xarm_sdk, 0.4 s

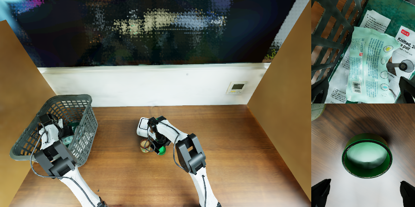R 343 -38 53, -14 -10 -98, 65 -76 -2, 82. L 422 618 96, 34 25 -91, 50 -87 -5, 91. Camera -48 -7 894, 69 1 -73, 0 -100 -2
right.set_servo_cartesian([342.8, -37.7, 53.1, -178.9, 9.9, 41.0])
right.set_gripper_position(693)
left.set_servo_cartesian([422.2, 618.0, 95.6, -176.9, -24.8, 28.4])
left.set_gripper_position(773)

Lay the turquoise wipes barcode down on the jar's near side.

right.set_servo_cartesian([355.8, -29.2, 92.5, -179.9, 4.6, 40.9])
right.set_gripper_position(702)
left.set_servo_cartesian([421.4, 613.1, 60.3, -178.7, -22.2, 28.6])
left.set_gripper_position(776)
